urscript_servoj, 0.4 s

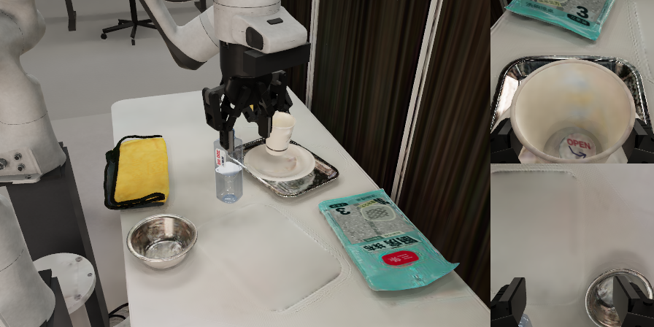R joints -3 -23 0 -141 0 117 21, 415 -276 300, 0 0 -100, -94 -35 0, 60. L joints -26 23 18 -123 -86 134 85, 590 63 116, 26 -69 -67, -93 -36 1, 64. Camera 246 -867 645, 23 81 -54, 96 -27 0
servoj([-0.0604, -0.4086, -0.0065, -2.4570, -0.0006, 2.0432, 0.3605]) # right
rq_move(74) # right
servoj([-0.4464, 0.3957, 0.3157, -2.1522, -1.5056, 2.3349, 1.4780]) # left
rq_move(63) # left

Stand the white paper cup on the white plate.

servoj([-0.4448, 0.4165, 0.3105, -2.1373, -1.5236, 2.3310, 1.4968]) # left
